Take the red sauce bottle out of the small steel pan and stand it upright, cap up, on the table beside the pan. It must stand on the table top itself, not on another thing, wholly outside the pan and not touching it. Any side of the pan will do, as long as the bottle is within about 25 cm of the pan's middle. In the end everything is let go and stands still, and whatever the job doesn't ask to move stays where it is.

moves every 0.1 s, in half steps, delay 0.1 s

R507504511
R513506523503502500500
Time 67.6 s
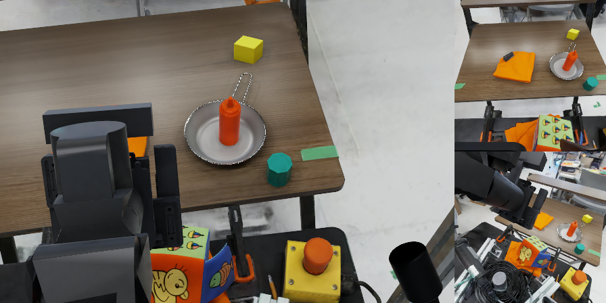C555 R475648332490565576599501511074

R527518546506506499500
R537530567508508499500
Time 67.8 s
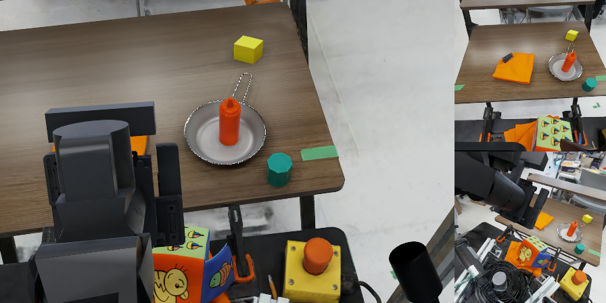C555 R476647333491564577599501510074

R535536565506506499500
R535548565506504499500
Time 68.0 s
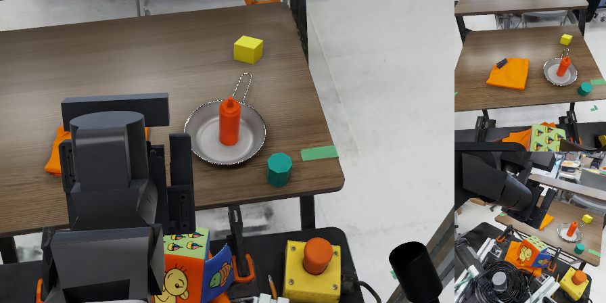C555 R479648338494561579600501507074

R534556564506504499500
R537564569507504501500
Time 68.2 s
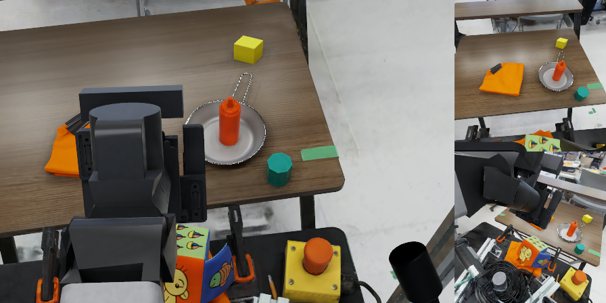C555 R482650343495560580600501505074

R528558555506504499500
R527556556506504499500
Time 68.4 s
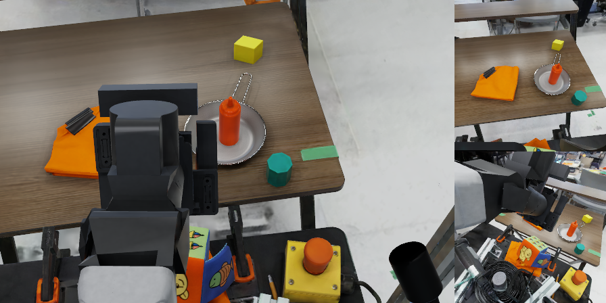C555 R485654348497558581600501503074

R529556560508504499500
R536562571510506500500
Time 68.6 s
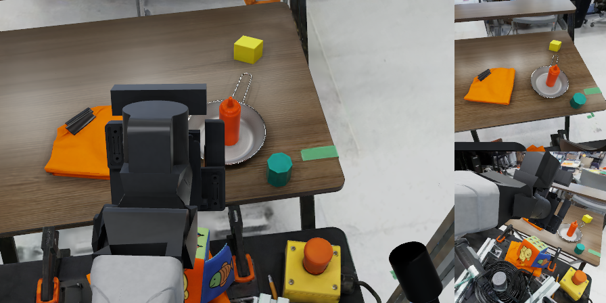C555 R487657352498557582600500502074

R532562553506504499500
R528564552506504499500
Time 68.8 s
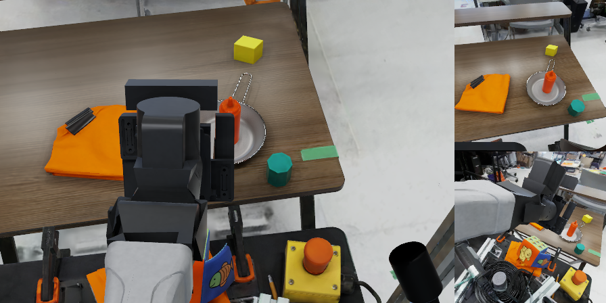C555 R490661357500554584600500499074

R527560556508504499500
R531566567510506500500
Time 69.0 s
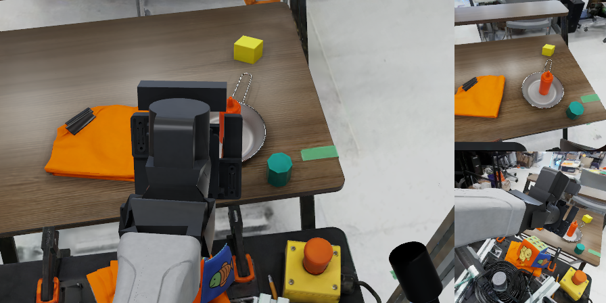C555 R492664361502553585600500498074

R528562552506506499500
R526562551506506499500
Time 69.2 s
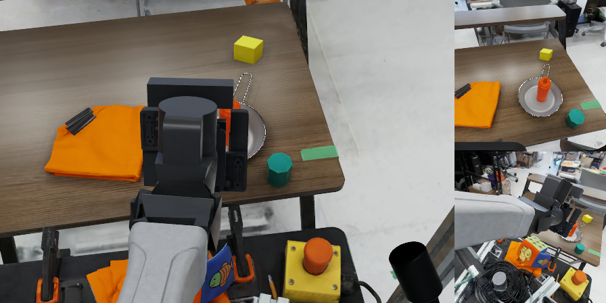C555 R494668366503551586600500496074

R526558555507508501500
R529558563510508500500
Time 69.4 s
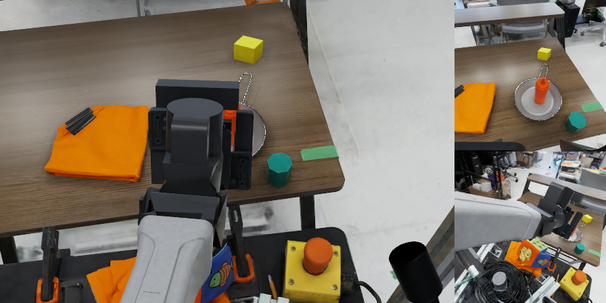C555 R496671370504549587600500496074

R527552554507508501500
R525536550508510499500
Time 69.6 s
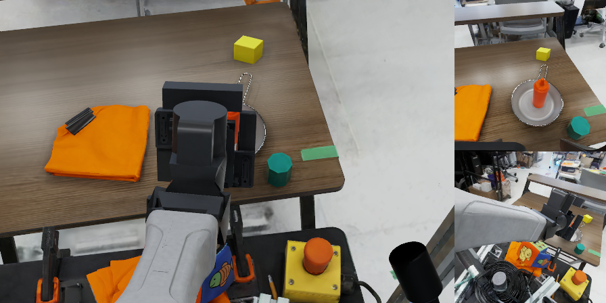C555 R497677374505549587600500495074

R520516549510510500500
R520510549511508499500
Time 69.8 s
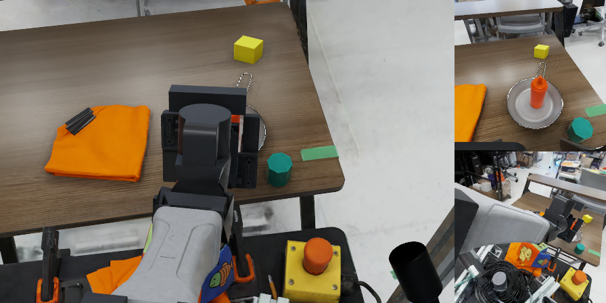C555 R498680377506548588600500493074

R517516541507508501500
R515524529504508501500
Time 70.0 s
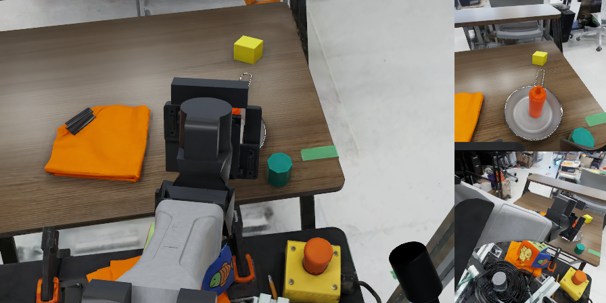C555 R499679381507545589600499493074

R514528521502508501500
R514526518502506501500
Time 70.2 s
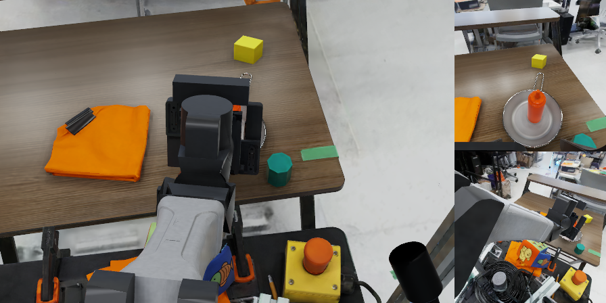C555 R499680382507543590600499492074

R512524520500506500500
R512522520502506501500
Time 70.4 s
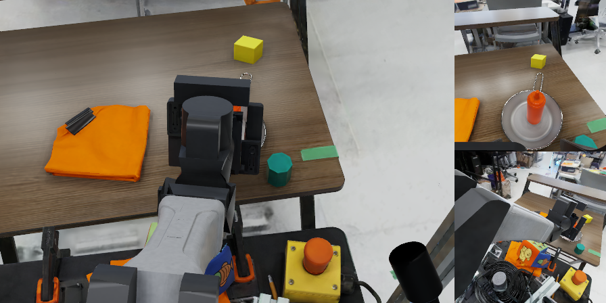C555 R500681384508543590600500491074

R512522520500506500500
R511524511499506502500
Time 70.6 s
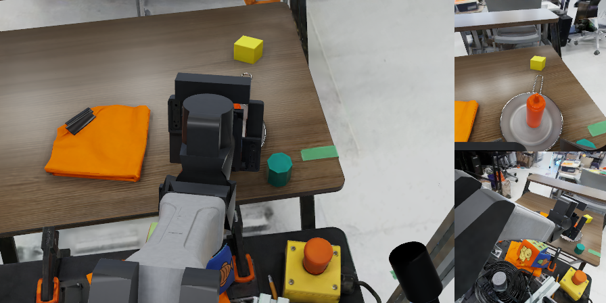C555 R500681385509542591600499491074

R509524507496506502500
R508522503496506502500
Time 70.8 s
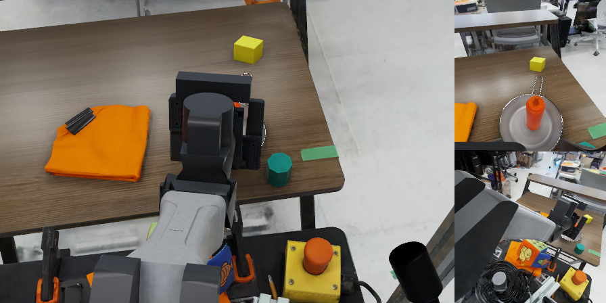C555 R500682386509541591600499491074

R509522502496506502500
R507524501496504502500
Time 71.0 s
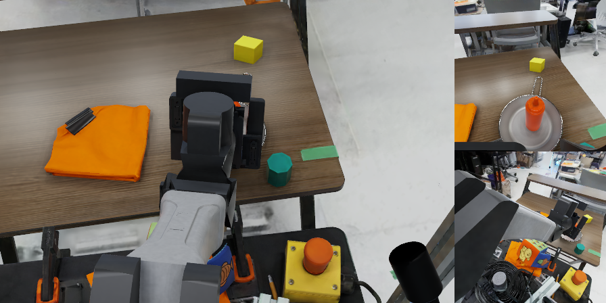C555 R500681386509541591600500490074

R507526501
R506522499
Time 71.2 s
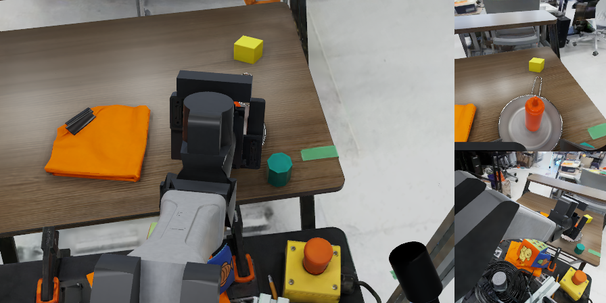C555 R501682387510541591599500490074

R506514499
R506502499
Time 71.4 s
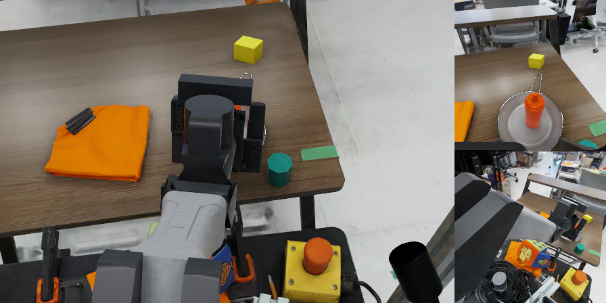C555 R501684386510543590599500489074

R504498501
hold
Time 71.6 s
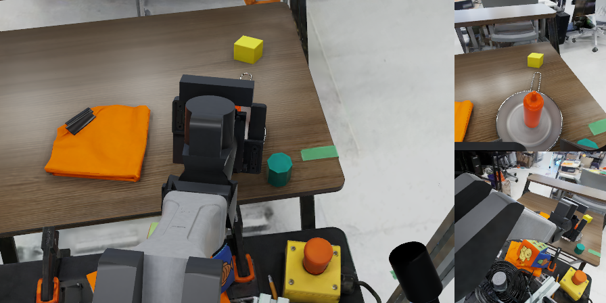C555 R501685386510543590599500488074

hold
hold
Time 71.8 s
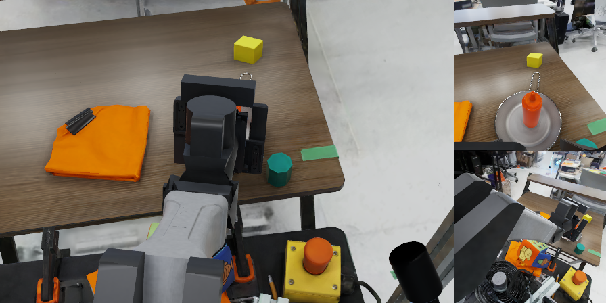C555 R501685386511543590599500488074

hold
R501502511
R502508520
R506522545497500500500
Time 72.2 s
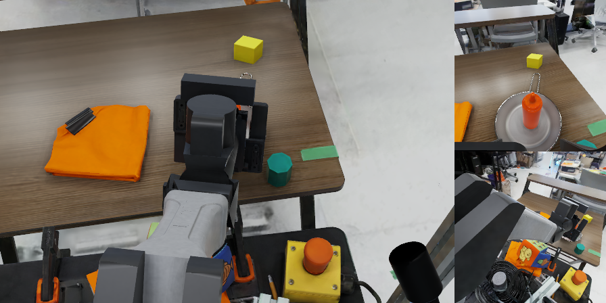C555 R502684387511542590599500488074

R511536561
R511542564494500501500
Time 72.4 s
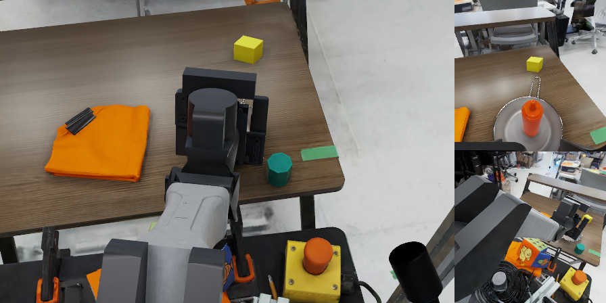C555 R502685392511541591599500488074

R510546553492500501500
R507544533489500501500
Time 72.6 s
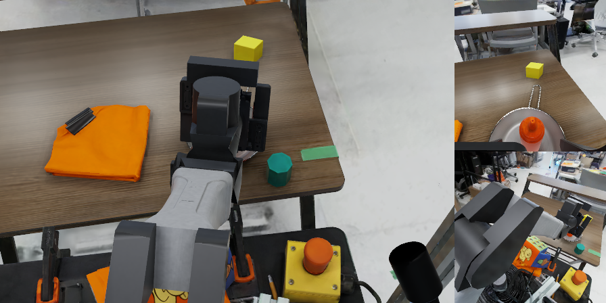C555 R503687399511540591599500488074

R503540525489500501500
R501534511489500501500
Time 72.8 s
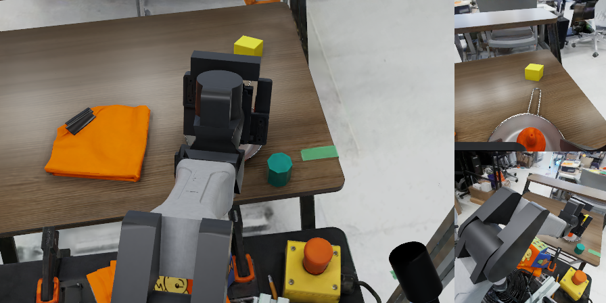C555 R504689403511540591599500488074

R501532506489500501500
R500530500489500501500
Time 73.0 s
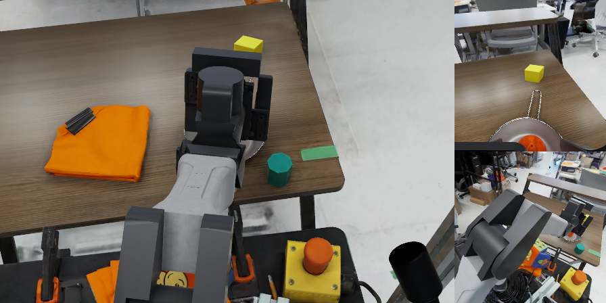C555 R504689405511540591599500488074

R500530497490500500500
R499528494490500500495
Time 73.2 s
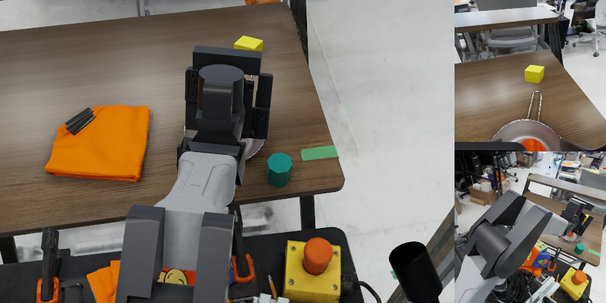C555 R504690406511540591599500488074

R499526492490500500495
R500524490490500500492
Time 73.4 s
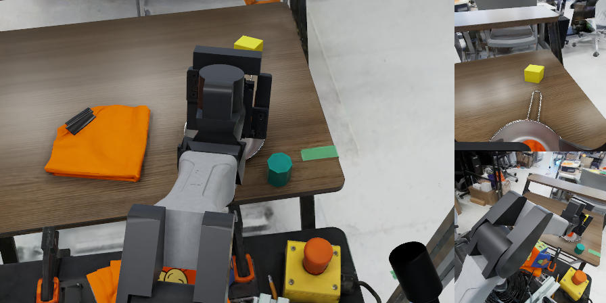C555 R504690407511540591599500488071

R499522489492500501492
R499522489492500501495
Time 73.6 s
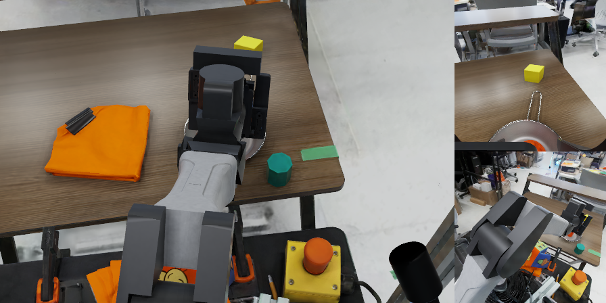C555 R505691407511540591599500488061

R499522489492500501492
R499522489492500501492
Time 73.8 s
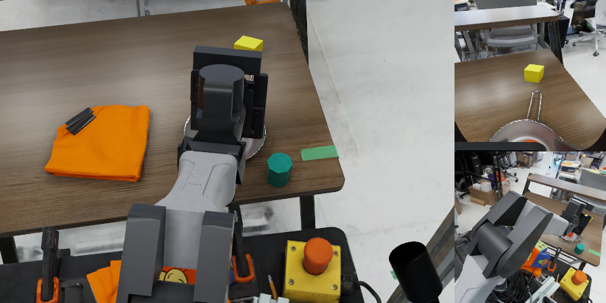C555 R505691407511541591599500488057

R499518492492500501492
R498516493494500501492
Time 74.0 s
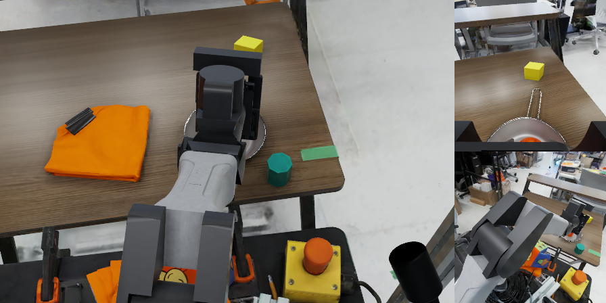C555 R504691406511542590599500488044

R498510496497500500492
R498502499500500500492
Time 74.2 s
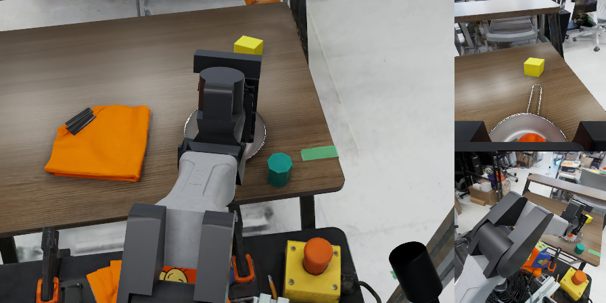C555 R504693405511544589599500488037

R500500500500500500492
R498500499500500500492
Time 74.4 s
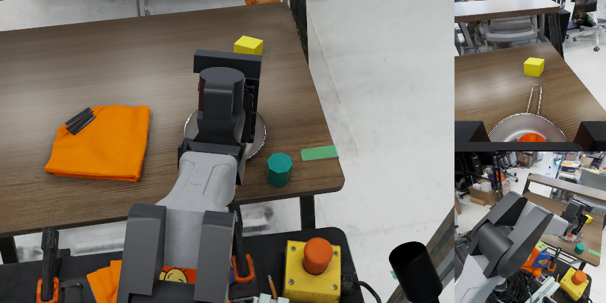C555 R504693405511544589599500487033

R498500499500500500492
R498502499500500500495
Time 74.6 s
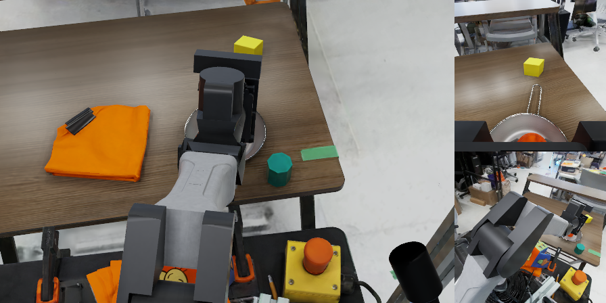C555 R504693405511544589599500487031

R500502500500500500492
R498502499500498500495
